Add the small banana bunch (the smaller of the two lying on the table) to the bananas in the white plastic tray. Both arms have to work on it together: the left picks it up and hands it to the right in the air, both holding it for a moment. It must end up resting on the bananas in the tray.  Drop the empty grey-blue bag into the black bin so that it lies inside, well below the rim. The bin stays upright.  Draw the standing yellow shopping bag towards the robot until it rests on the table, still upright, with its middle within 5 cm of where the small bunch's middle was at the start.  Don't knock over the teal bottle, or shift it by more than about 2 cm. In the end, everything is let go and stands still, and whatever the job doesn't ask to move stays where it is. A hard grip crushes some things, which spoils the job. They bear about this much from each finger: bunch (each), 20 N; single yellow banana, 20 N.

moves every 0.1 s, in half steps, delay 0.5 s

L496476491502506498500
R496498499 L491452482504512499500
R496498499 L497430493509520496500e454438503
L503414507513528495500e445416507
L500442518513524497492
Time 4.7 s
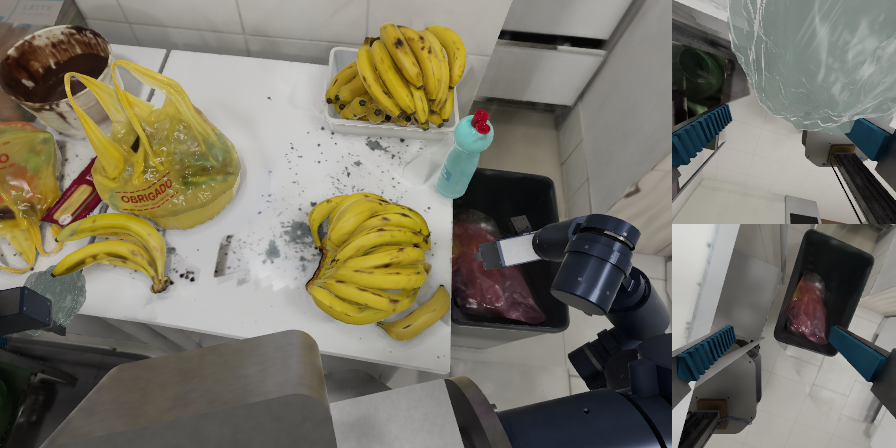C564 R579702335494595530598500521092e621681289 L368702294499600499598501522091e337665251

L505480527509516498492
L508490528507514497500e478464498
L509490526507514497500e473458492
L501494516504508499500
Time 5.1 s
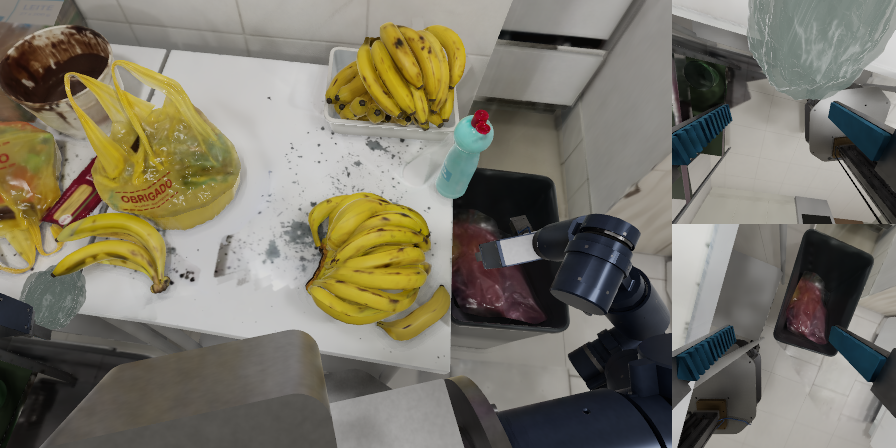C564 R579702335494595530598500521092e621681289 L367687292503600506600497504089e331657251

L504496519504510499492
L507494526507514497492e492484500
L508492528507514495500e490484498
L506494528507516497500
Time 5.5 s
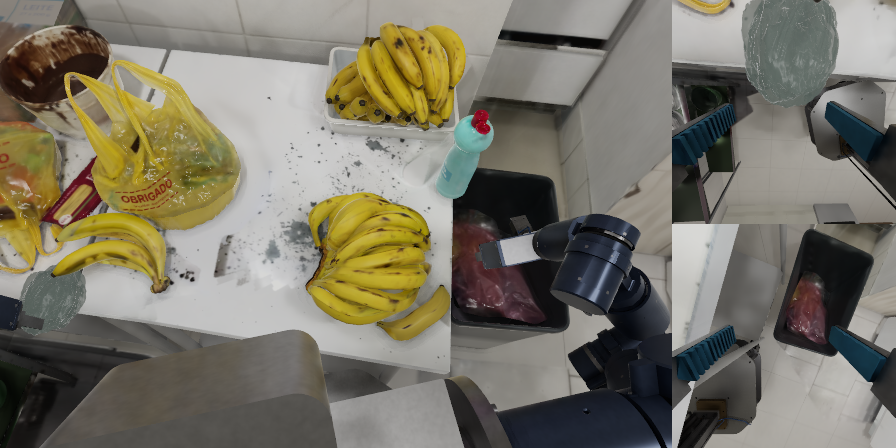C564 R579702335494595530598500521092e621681289 L369684297506599510600495493084e327650251

L504496519504510499500
L504496519507508497493
L505494526509516498493
L507494526507518497500
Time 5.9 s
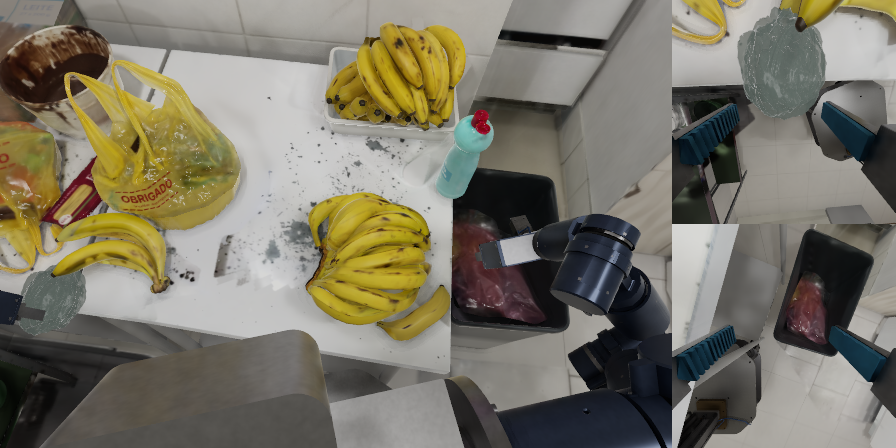C564 R579702335494595530598500521092e621681289 L370683302509599514598493482077e325647250

L508494522507514497500
L505494524507514497492
L506494528507516495492
L506492528509516496500
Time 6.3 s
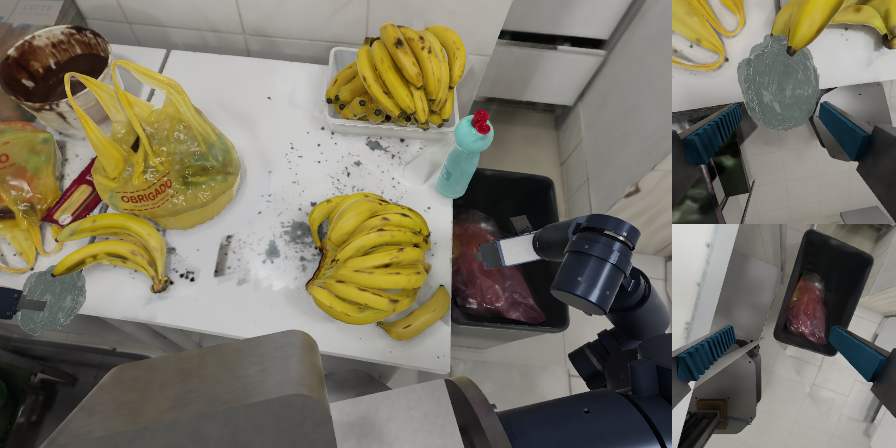C564 R579702335494595530598500521092e621681289 L371683307513598518595493469071e325647251

L505494524507514497500
L507496524507514497493
L507494526507516497493
L506492528507518495500
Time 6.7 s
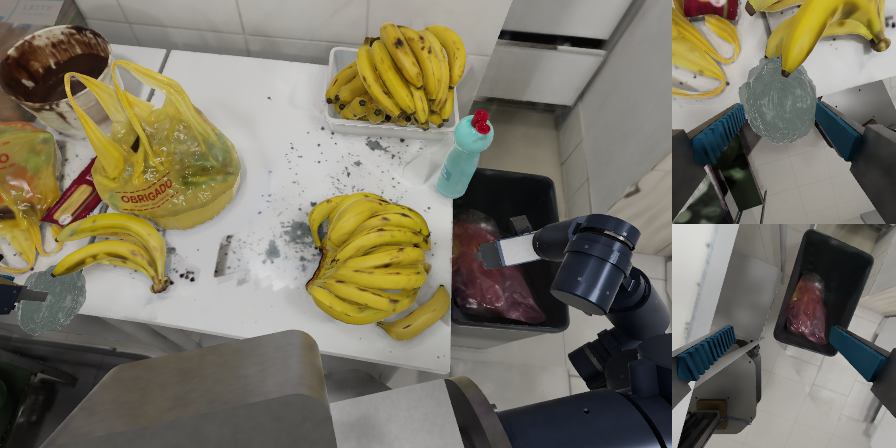C564 R579702335494595530598500521092e621681289 L373681311517596521591492459064e326647251

L507494524507514495500
L507494524507514497492
L507494526507518497492
L506492528509516496500
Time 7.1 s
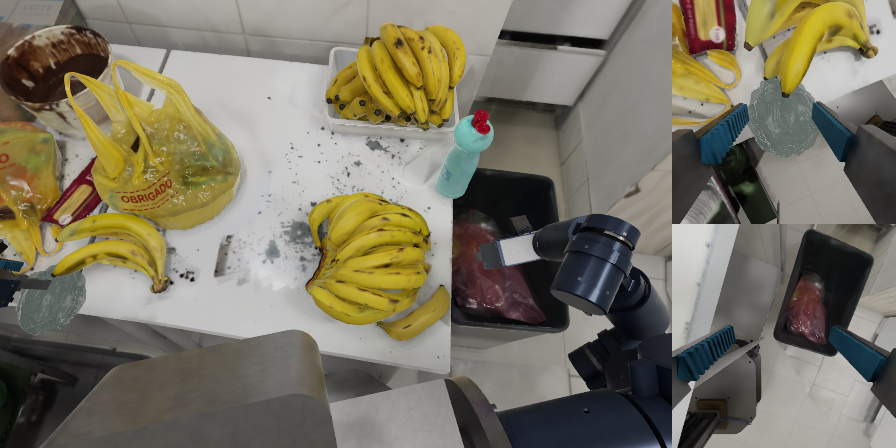C564 R579702335494595530598500521092e621681289 L374680317523594524583493445058e326648252

L505494524507514497500
L506492522507514497495
L508490522507516495495
L508490522507516495500
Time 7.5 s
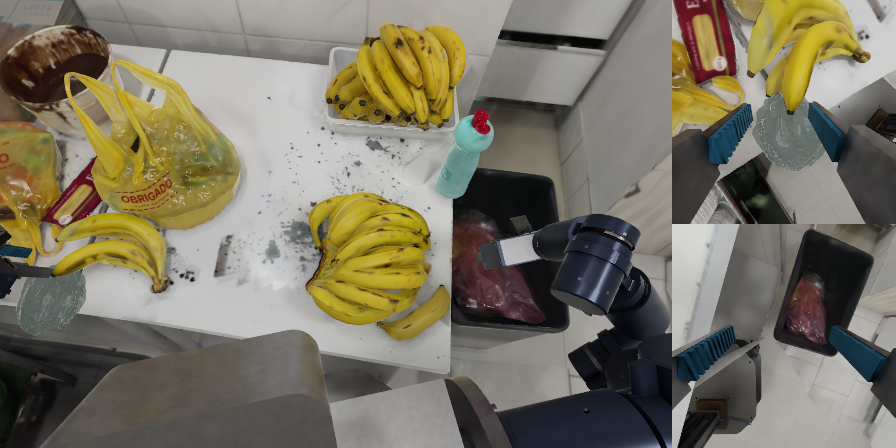C564 R579702335494595530598500521092e621681289 L375679322528592525576494436051e327648253

L506492520507514497500
L506484520509522496500
L508476522513530495500
L505472524514532493500
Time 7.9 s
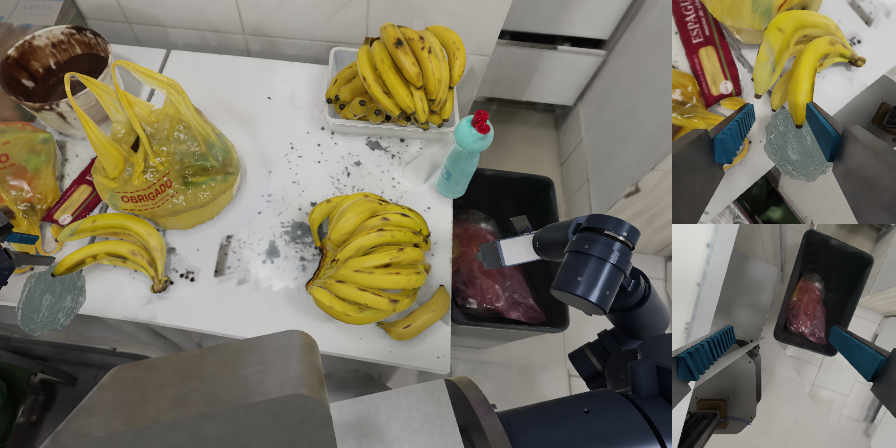C564 R579702335494595530598500521092e621681289 L377678327534590527567496426047e328648255

L506472522514532493500
L507476516511524494500
L506482511507518495500
L503492507502508498500
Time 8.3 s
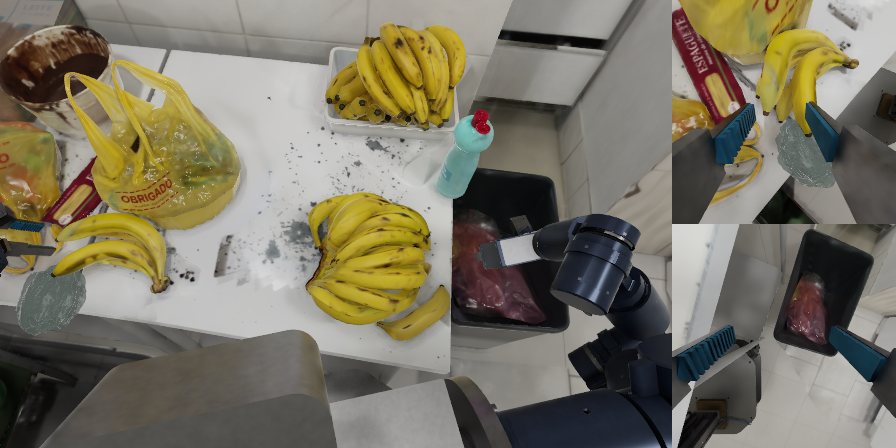C564 R579702335494595530598500521092e621681289 L378675331542587527553501415047e329647257

hold
hold
hold
L507506506
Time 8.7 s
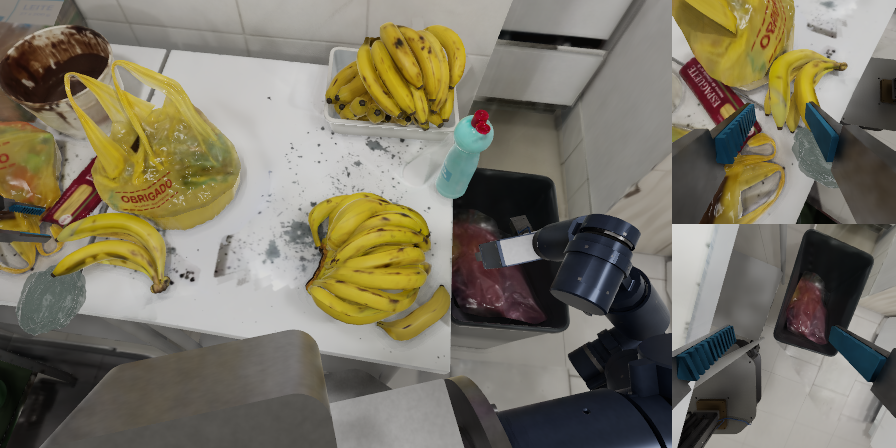C564 R579702335494595530598500521092e621681289 L379670335551582525535507406047e330645259

L514516511499500504500
L516518511499500506500
L518518512499500506500
L516516511
L514518511499500504500
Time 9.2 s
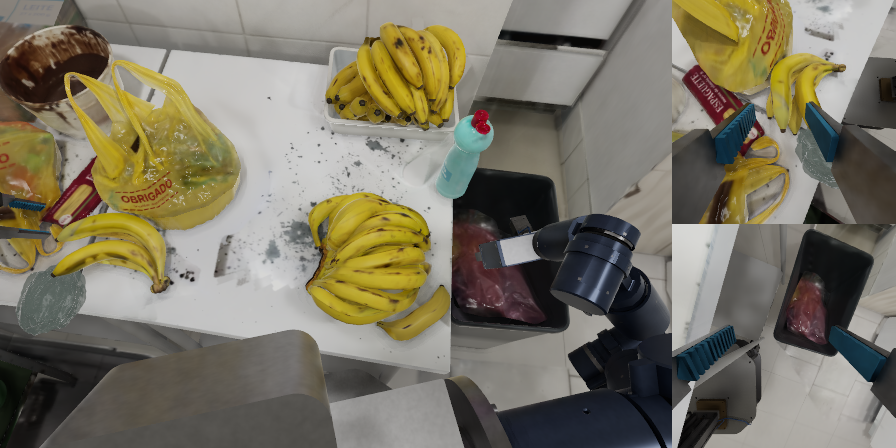C564 R579702335494595530598500521092e621681289 L380670335551582525534507406047e331645260

L514522509497500505500
L515522507
L514520509499500504500
L511518508
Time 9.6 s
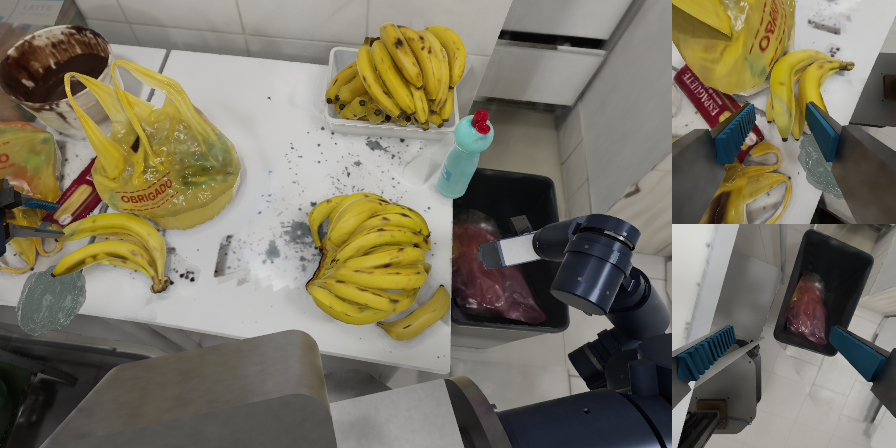C564 R579702335494595530598500521092e621681289 L383674338548584524534508406047e333646263

L511518506
L511522504
L513524507
L513524507
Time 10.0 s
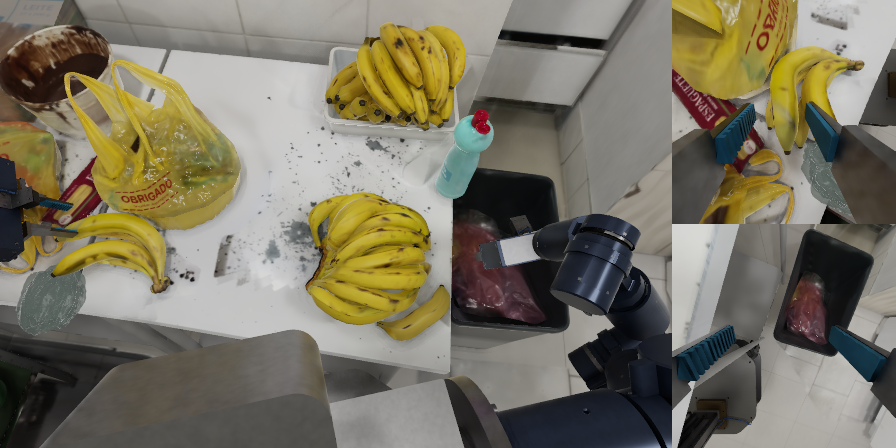C564 R579702335494595530598500521092e621681289 L386679340545586523533508406047e335647265

L513524507
L513524507
L507514504
L505510503
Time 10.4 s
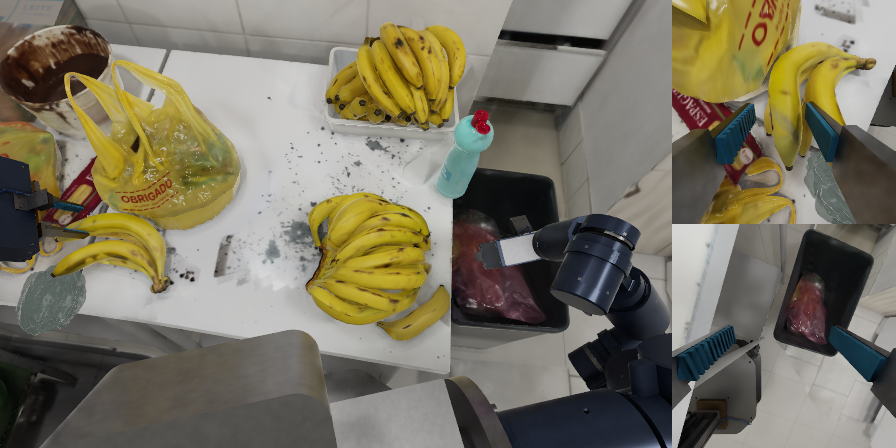C564 R579702335494595530598500521092e621681289 L389683341545586523534508406047e337650266

L507514504
L505512503
L504508501
L502504500500500502494
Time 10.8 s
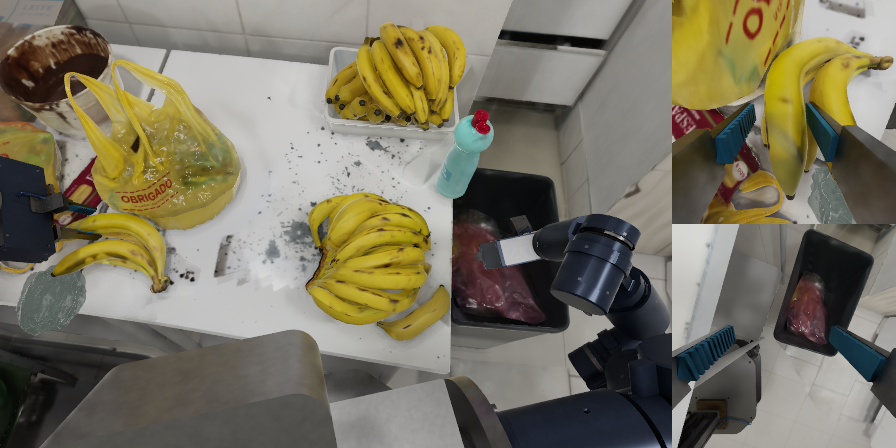C564 R579702335494595530598500521092e621681289 L391687342545586523534507406046e338652266

L500500500500500502494
L500498500500500500488
L500500500500500500488
L500500500500500500488
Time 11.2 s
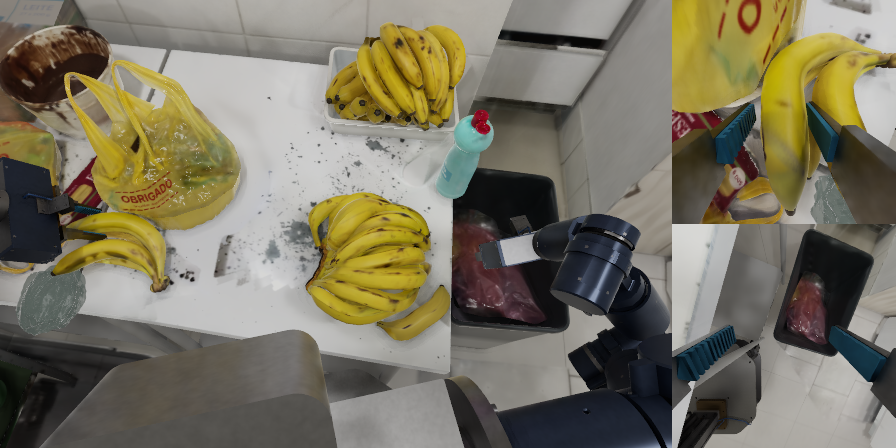C564 R579702335494595530598500521092e621681289 L392689343545586523534508406046e339653266

L500500500500500500488
L500500500500500500488
L500500500500500500488
L500500500500500500494
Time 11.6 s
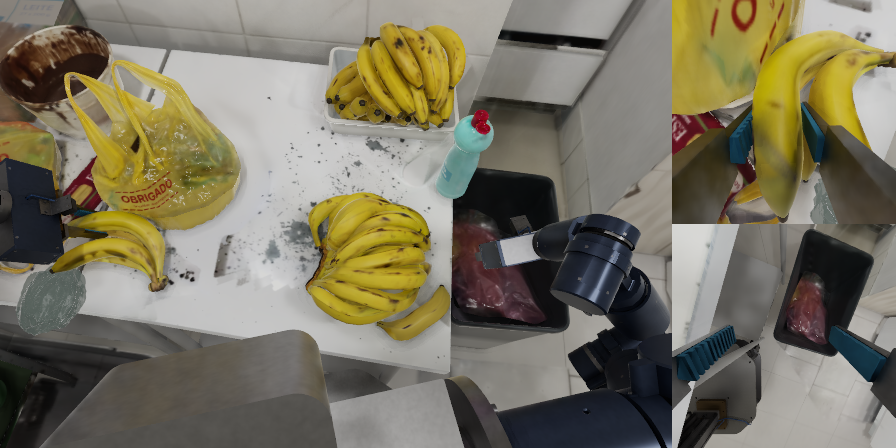C564 R579702335494595530598500521092e621681289 L392690342545586523533508406033e339653266

L500500500500500500494
L500490498500500500494
L499480496500500500504
L506462493
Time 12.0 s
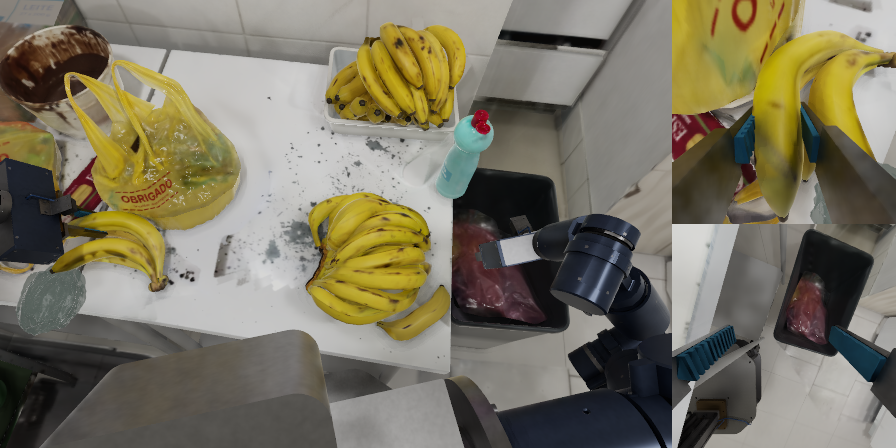C564 R579702335494595530598500521092e621681289 L392690342545587523533508406030e339653266

L512448490
L533438486499500496500
L552430484
L561428484501502496500
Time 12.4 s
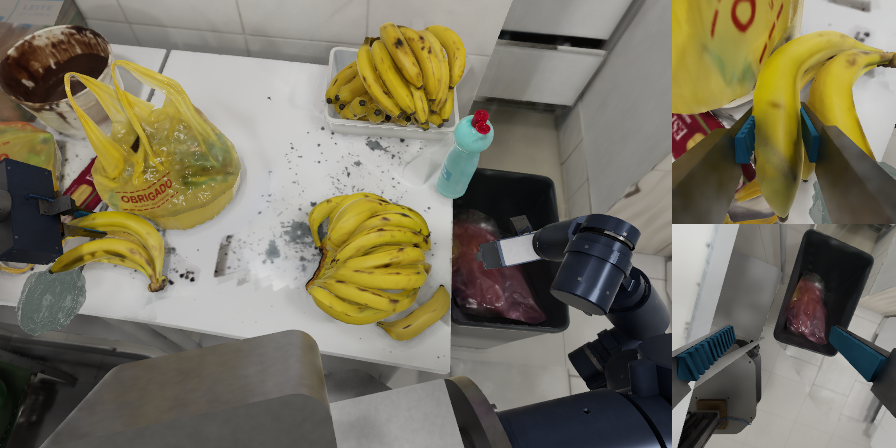C564 R579702335494595530598500521092e621681289 L392687341544587522533507406030e339651267

L562430484501502494500
L563430482
L563430482501502496500
L562430484501502494500
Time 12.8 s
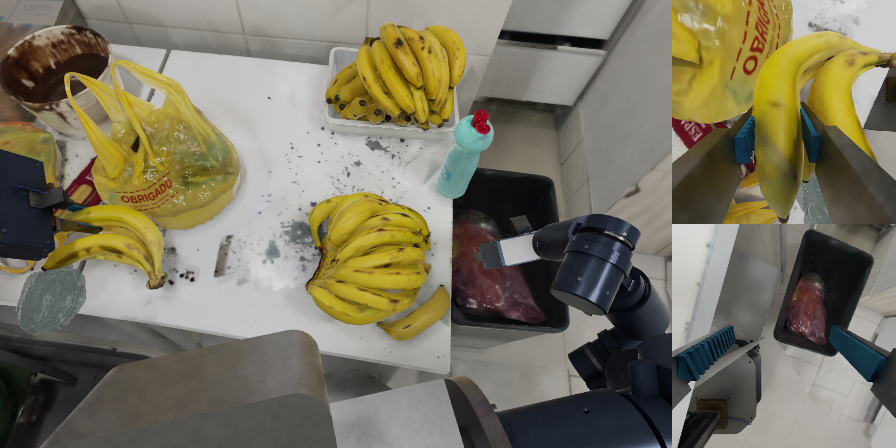C564 R579702335494595530598500521092e621681289 L398675339546586522534506406030e340647270

L563430482499500494500
L563428482e547470538
L563428482501502496500e553470540
L552444486
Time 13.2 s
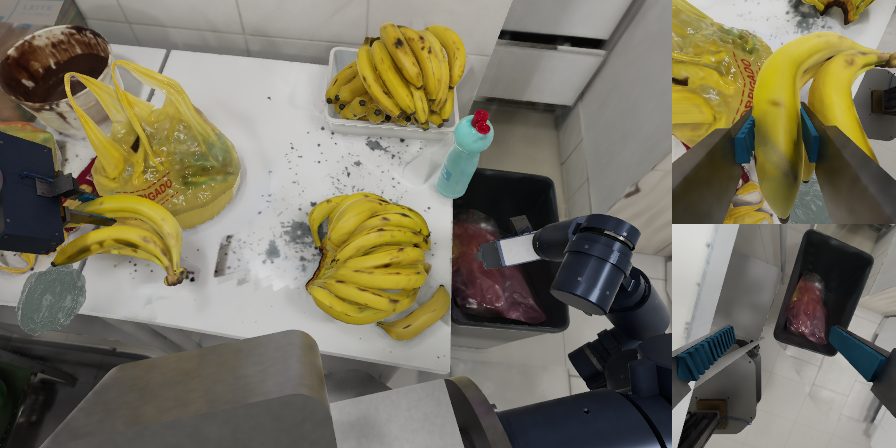C564 R579702335494595530598500521092e621681289 L414658335549584522534504406030e346639279

L537460491501502496500
L517480495
L504494499e511504504
Le509506504
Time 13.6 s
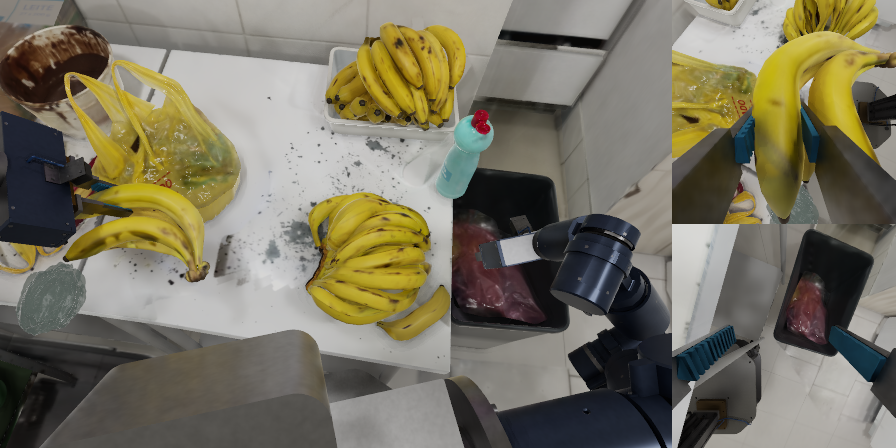C564 R579702335494595530598500521092e621681289 L427643331552583521533503406030e353633285

hold
hold
hold
R504500503500502500500e504498499
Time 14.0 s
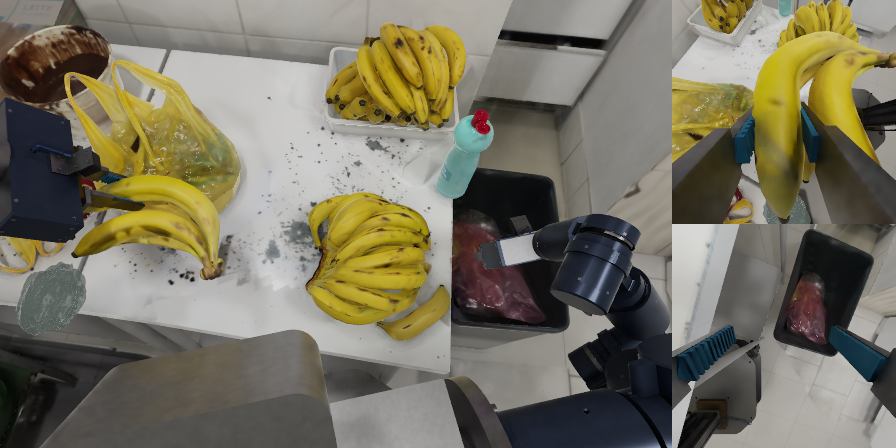C564 R579702335494595530598500521092e621681289 L430639330554582521533503406030e357630288

R512498509504508503500e518494493
R525496515507514504500e534490485
R538494524509520504500e550482478
R550488533511526506500e563472472
R563480540515528507500e573462464
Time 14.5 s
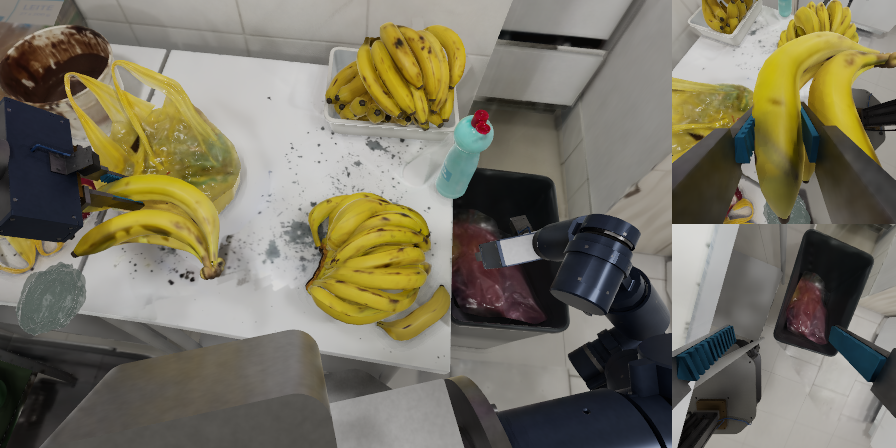C564 R579701336493595531598501520092e624680288 L431639330554582521533503406030e358631288

R572470546521530506500e581450455
R578458549525530507500e583438452
R580442549527528506500e584424450
R577428551530524504500e581408451
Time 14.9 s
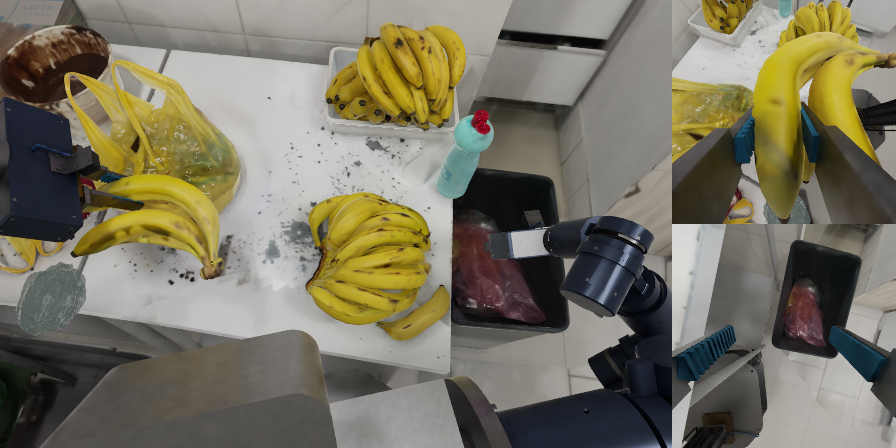C564 R588699342495592540600505503092e635675283 L430639330554582521533503406030e358631288

R569414551532518505500e574396450
R555400548532512505500e565386452
R536392544532506503500e554376458
R514388540532500503500e540368463
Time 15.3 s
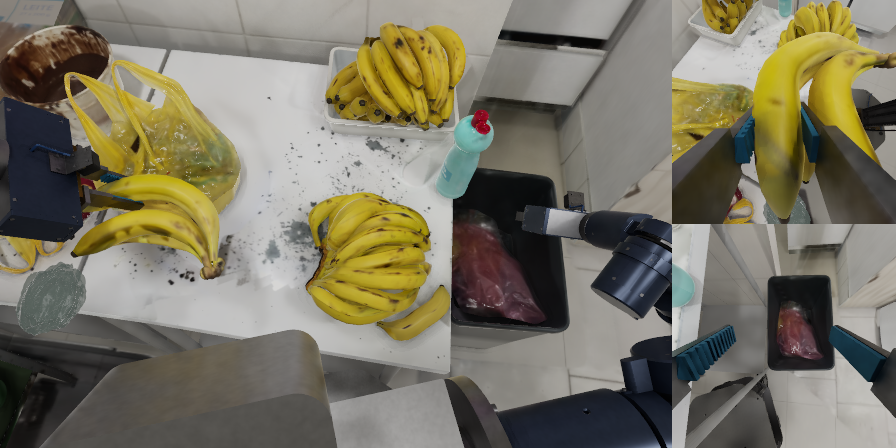C564 R603690352500583555598511484092e649663275 L430639330554582521533503406030e358631288

R491388535528492502500e526364471
R466396526523486499500e512364480
R445406517520480500500e499368485
R431416508516478501500e490378488
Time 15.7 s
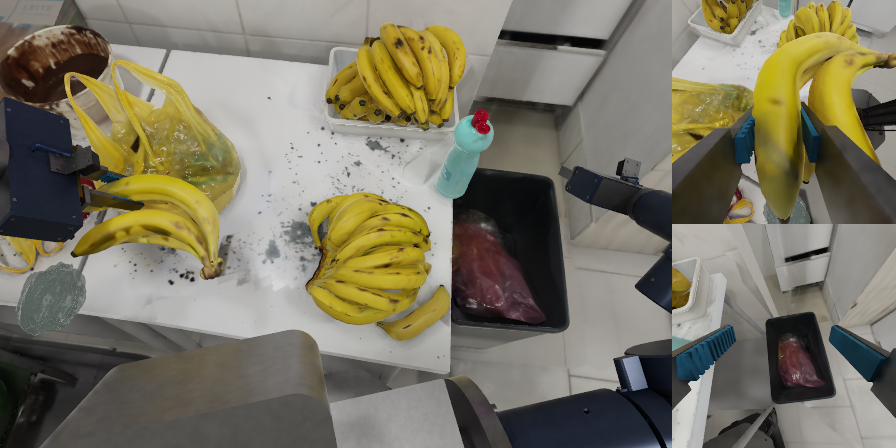C564 R614669363503567574595521478092e663639265 L430639330554582521533503406030e358631288

R420434500510476500500e482384500
R408464491502472498500e474392507
R415472485500474498500e470408506
R424484482498478498500e470426508
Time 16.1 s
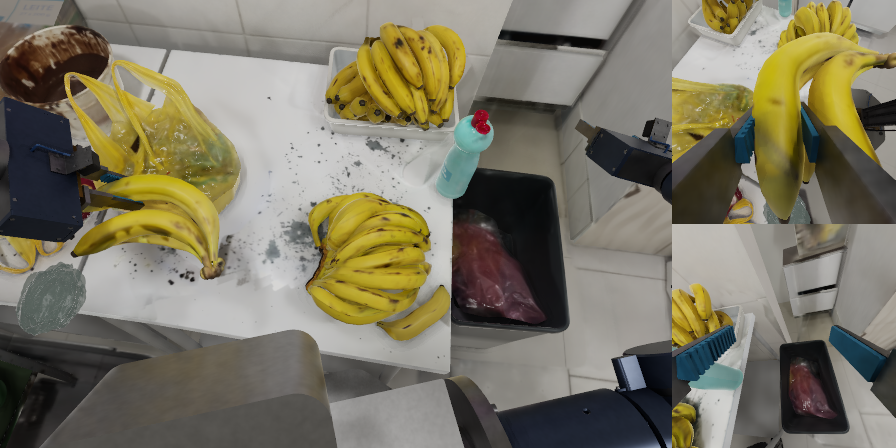C564 R607646369493552585596526492092e666611260 L430639330554582521533503406030e358631288

R438490483496482499500e474442509
R454498484496486499500e480460506
R473500490498494500500e489478506
R493500496e495490503
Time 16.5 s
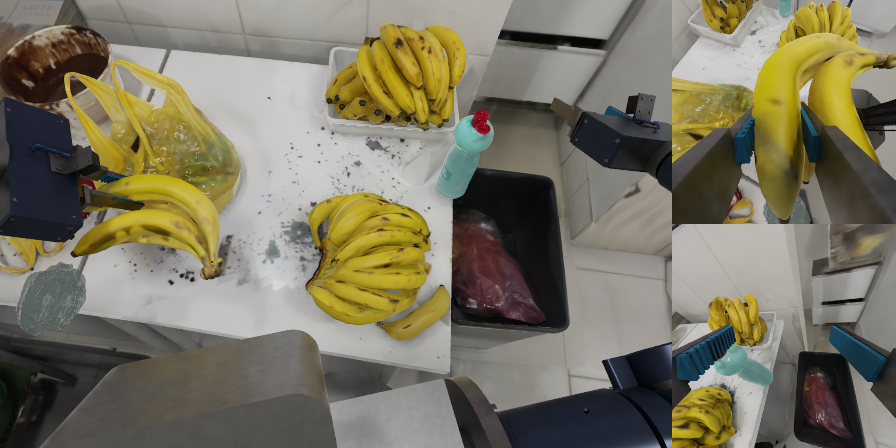C564 R587635367475548584595527513092e661588260 L430639330554582521533503406030e358631288

hold
hold
hold
hold
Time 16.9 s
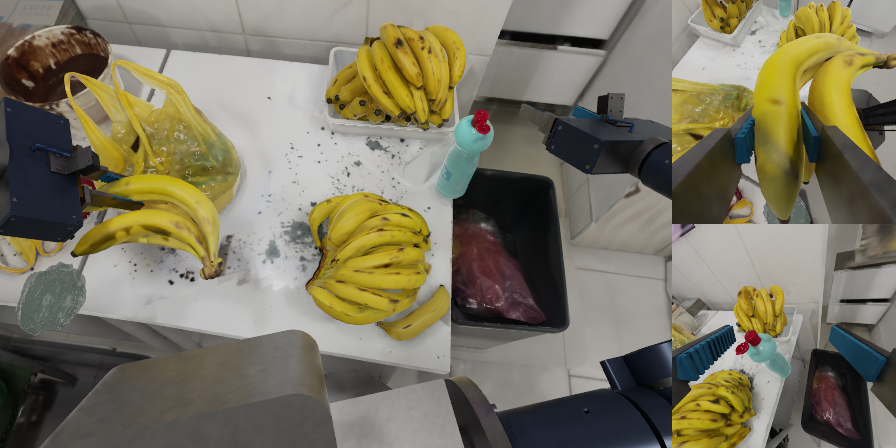C564 R578634364469549581594527520092e658580260 L430639330554582521533503406030e358631288

R499494506502498498500e496492501
R492476521505496497500e484474507
R478452538509492494500e470450518
R455436550514486491500e451432529
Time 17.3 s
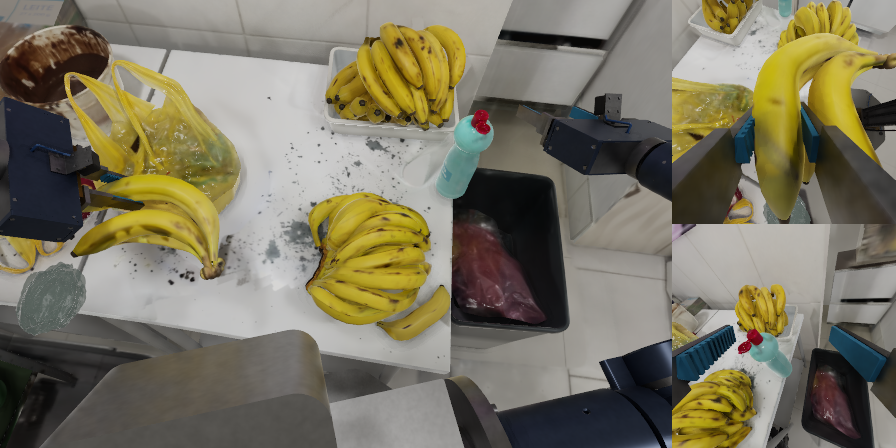C564 R578634364468549581594527520092e656577261 L430639330554582521533503406030e358631288

R423426556515478489500e433420539
R384428548511468484500e413416554
R342442533506458483500e396418566
R304464509500452482500e380428577
R276498476492446478500e366444587
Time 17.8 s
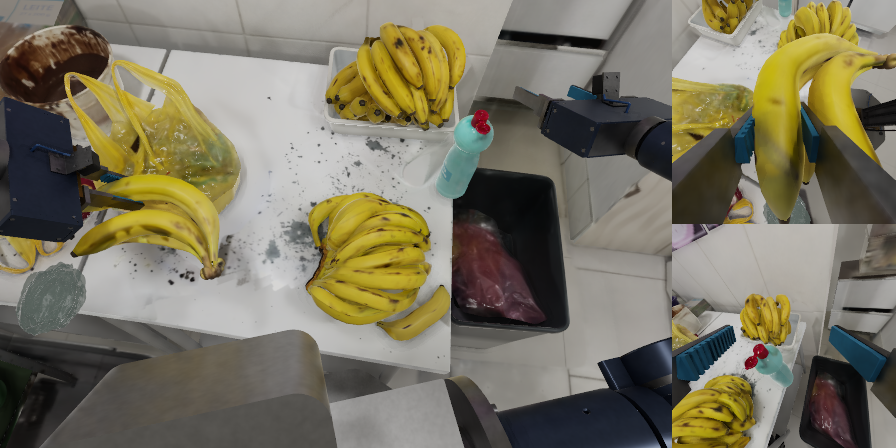C564 R573624371465545582594522528092e649569265 L430639330554582521533503406030e358631288

R261526442484442478500e359466591
R264552408480442479500e359488589
R280568381473446480500e358506583
R307572364470452479500e367520573
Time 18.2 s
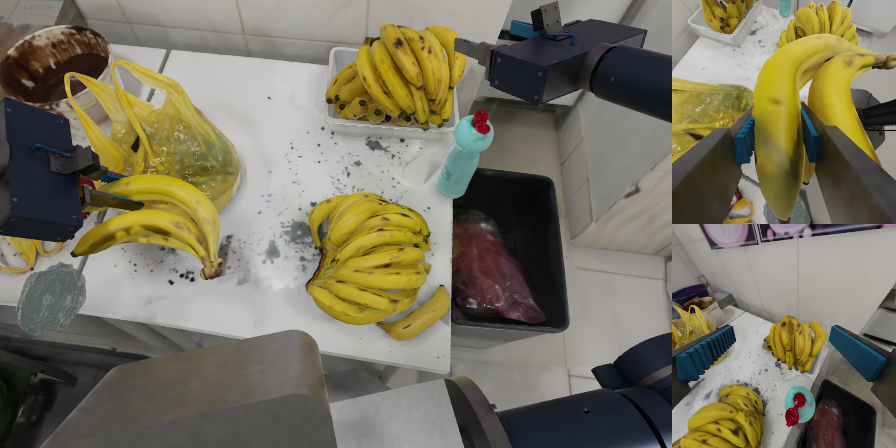C564 R533610377444548568580509559092e625553280 L430639330554582521533503406030e358631288

R341570359471458482500e380532559
R375560364473466484500e397536546
R408546383476474487500e415534534
R439532412483480492500e441528520
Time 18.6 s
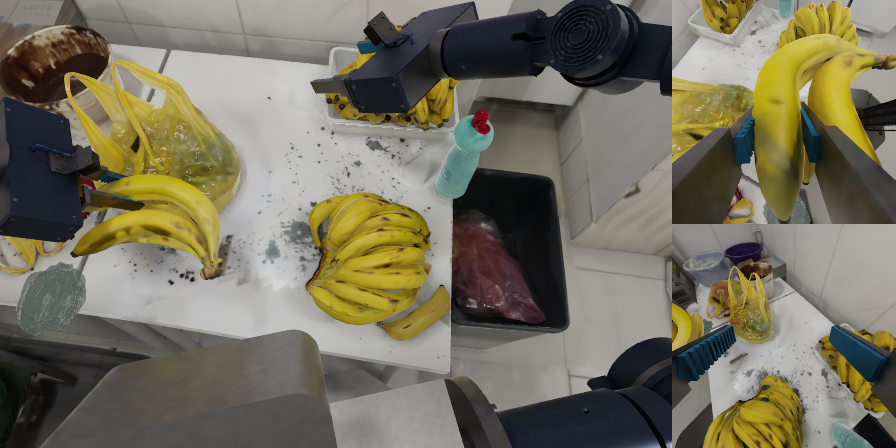C564 R489619360432563536554511583092e599549295 L430639330554582521533503406030e358631288

R466516448491490496500e467516512
R488506481e487506503
hold
hold
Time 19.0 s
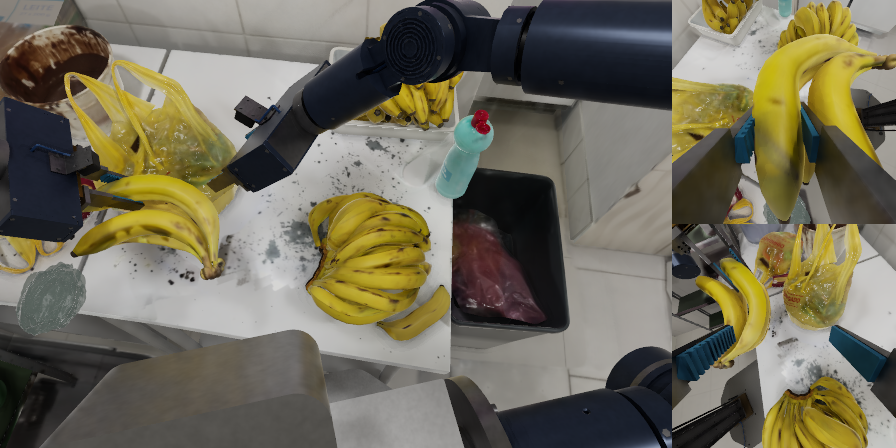C564 R459632330435576502532526591092e577555306 L430639330554582521533503406030e358631288

hold
hold
R484520501500500498500e479510504
R449558502502502492500e430528504
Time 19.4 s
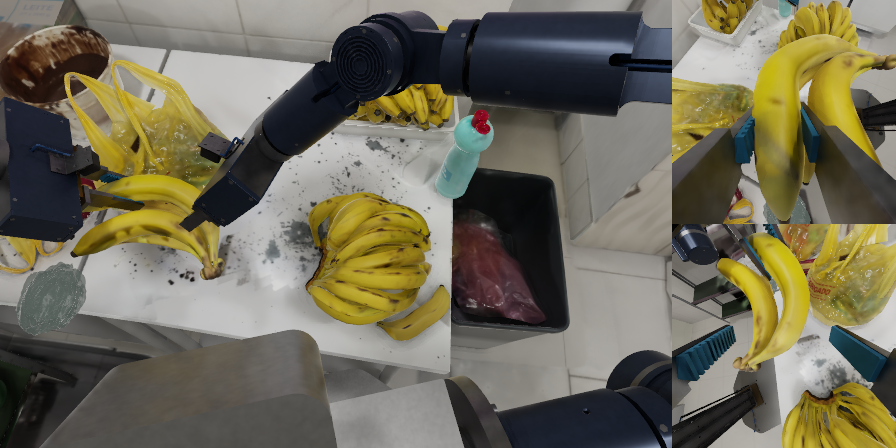C564 R456633325436577498530528591092e569558308 L430639330554582521533503406030e358631288

R424584492504500491500e398542497
R436568485503498495500e418536493
R471528490e464516495
R494506499
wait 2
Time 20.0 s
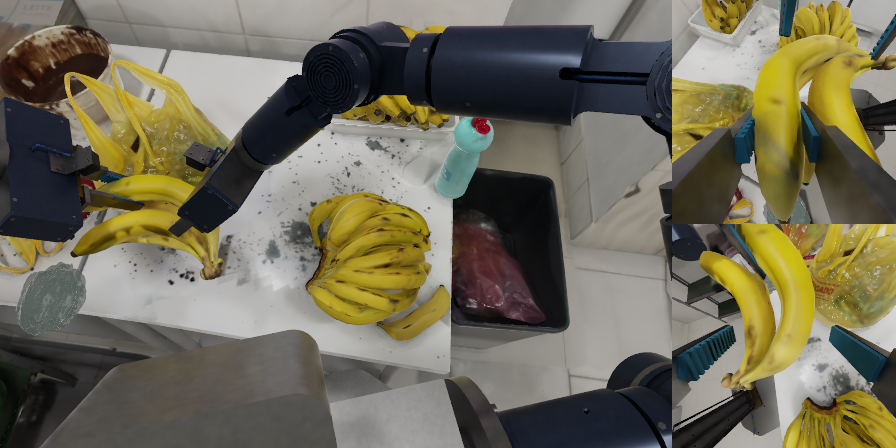C564 R446644325439579499532525591092e562561308 L430639330554582521533503406030e358631288

hold
R500500500500500500494
R500500500500500500494
R500500500500500500488
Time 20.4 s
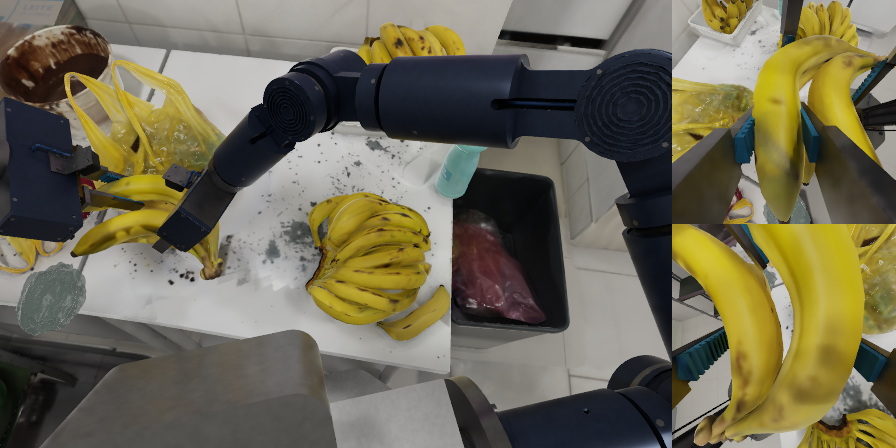C564 R442647324440580499532525592090e554565308 L430639330554582521533503406030e358631288

R500500500500500500488
R500500500500500500488
R500500500500500500488
R500500500500500500488
R500500500500500500494
R500500500500500500494
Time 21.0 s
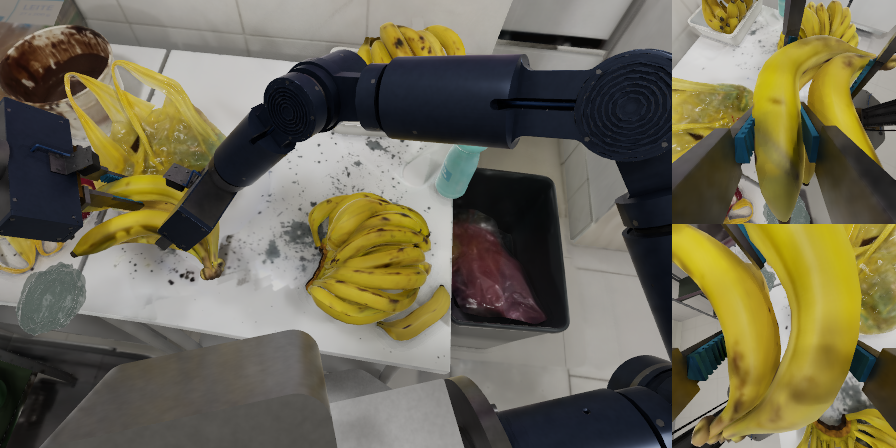C564 R443648324440580500532524592080e554565308 L431639330554582521533503406030e358631288

R500500500500500500494
R500500500500500500504
hold
hold
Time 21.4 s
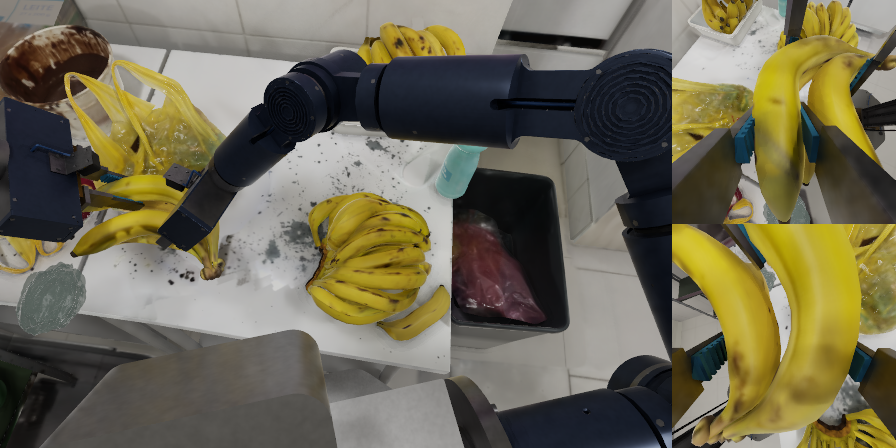C564 R442648324440580500532525592078e554565308 L431639330554582521533503406030e358631288

L500500502500500500514
L497500505500500500511
L493492503500500500509
L490486500500500500507e513498507
L484478497e515496507
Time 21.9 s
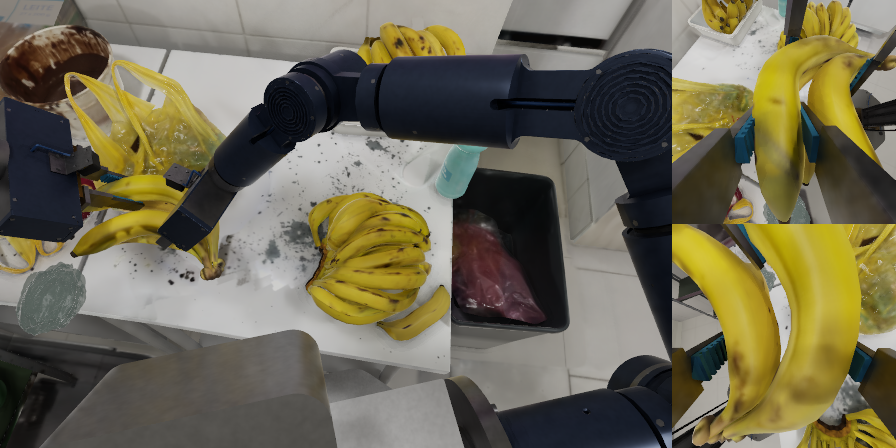C564 R442648324440580500532525592078e554565308 L431639330554582521533503406030e358631288

L481472494
L475462491
L470456488
L466452487505500487540e486502491
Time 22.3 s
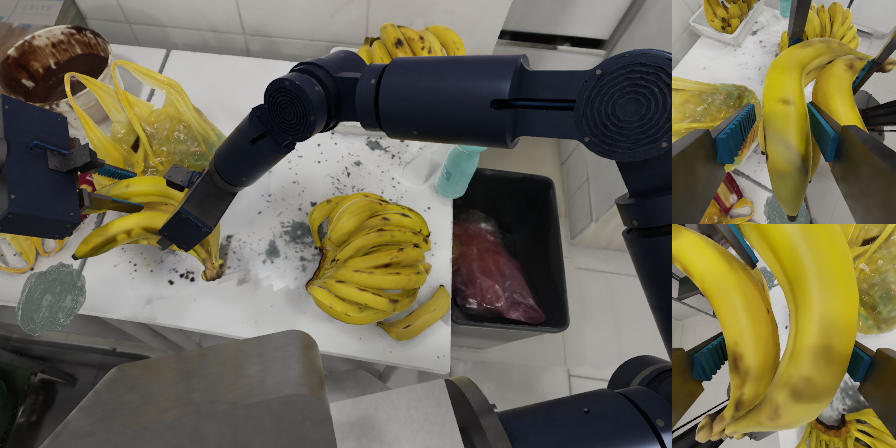C564 R442647324440580499531524592078e554565308 L429638331554581521533503406048e358630288

L466452487510502471540e477534481
L481476492508502481524
L494496499
hold
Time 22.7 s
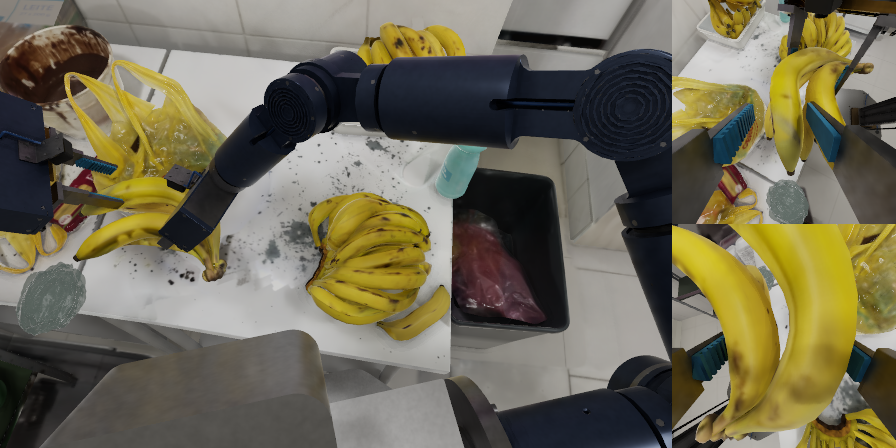C564 R443648324440580499531524592077e554565308 L424630329554581521533503406048e357628288

hold
hold
R506494520500502500500e507498504
R528480571501512504500e530498514
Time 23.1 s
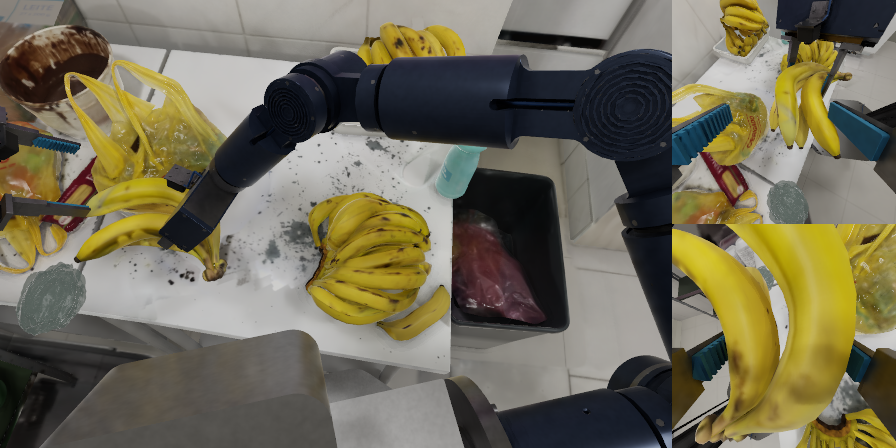C564 R443648324440580499531524592077e555565308 L420624327564573525533503406091e354630286

R562464633500524508500e563496529
R599454684500532512500e590500539
R639452715501538515500e610504541
R679458723501544515500e626508534
R709468715501546515500e634514526
R726478690499544514500e630518515
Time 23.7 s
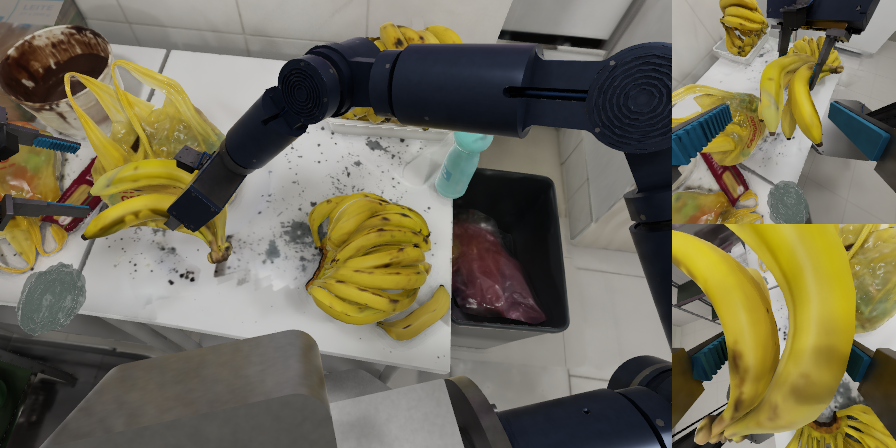C564 R449644339438578505539525588077e562565311 L420624327564573525533503406091e354630286

R729490658500542512500e622522503
R707500616500536510500e603520495
R662508576498528508500e577518491
R598506541499518504500e546512493
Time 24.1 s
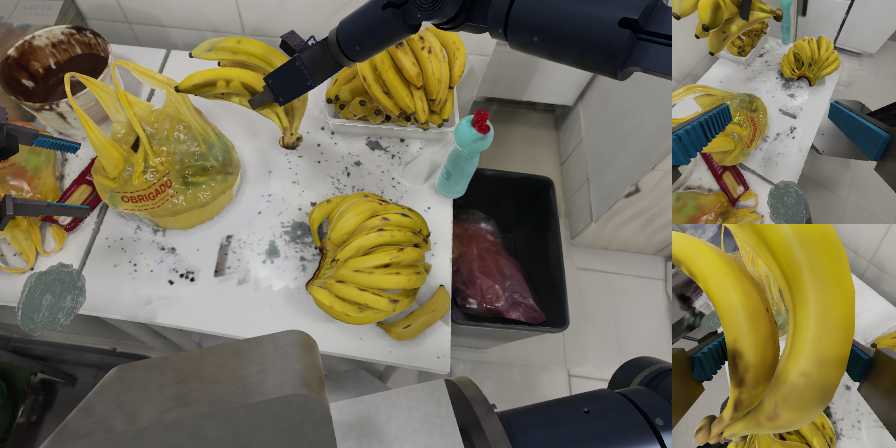C564 R486635386435571526561530573077e586566318 L420624327564573525533503406091e354630286

R536502514e517504497
R505500503
hold
hold
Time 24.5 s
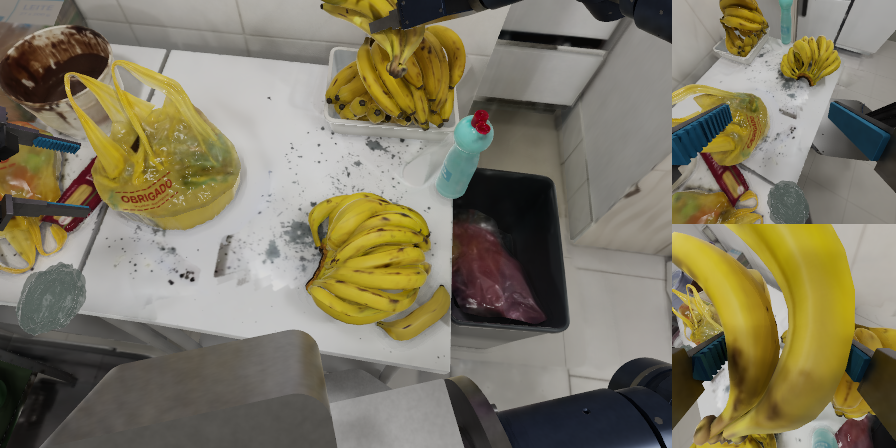C564 R532635414439566544577535553077e608570319 L420624327564573525533503406091e354630286

hold
R500516500e505508505
R504550499e512522511
R506558499e514524511
